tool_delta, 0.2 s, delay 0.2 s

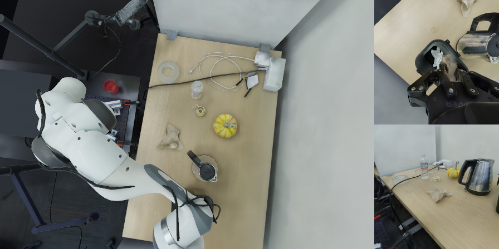R 15 848 -284, 0 99 16, 74 -11 67, 33. Camera 1058, 1 99 11, 100 -1 0

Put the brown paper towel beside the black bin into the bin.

R493494557500500500467
